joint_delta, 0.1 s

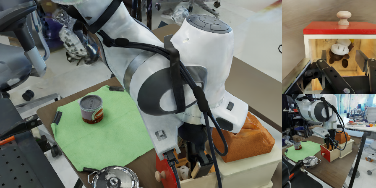R joints -21 39 6 -113 -10 153 10, 585 -150 70, 0 0 -100, 29 96 0, 56. Camera 271 -428 614, 43 63 -64, 83 -56 0

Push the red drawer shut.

R493447510480509466494499
